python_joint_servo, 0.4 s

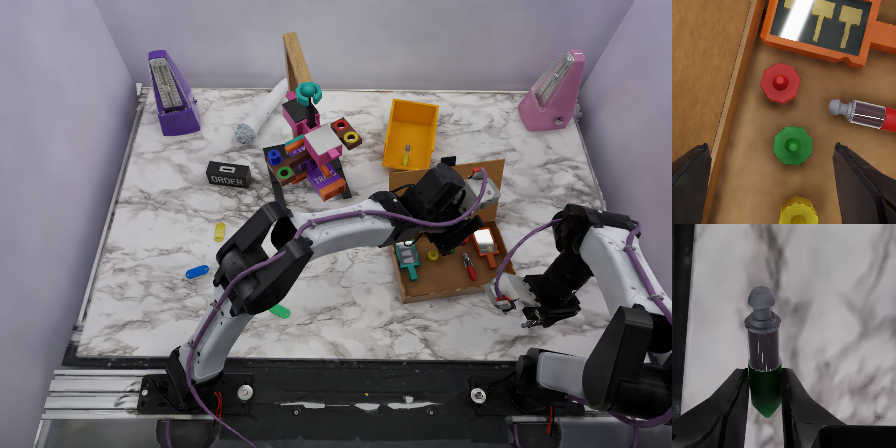R joints -12 71 46 -81 -8 -115, 124 -335 70, -25 20 -95, 95 23 -20, 13. L joints -57 123 94 -7 6 5, 306 -188 84, 34 -72 -61, -91 -42 -1, 54. Camera -175 60 936, 50 -1 -87, 0 -100 1
right.servo_j([-0.212, 1.241, 0.798, -1.409, -0.146, -2.005])
right.gripper.move(0.013)
left.servo_j([-0.988, 2.153, 1.634, -0.125, 0.107, 0.090])
left.gripper.move(0.054)

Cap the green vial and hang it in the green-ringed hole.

right.gripper.move(0.000)
left.servo_j([-0.996, 2.182, 1.661, -0.136, 0.107, 0.093])
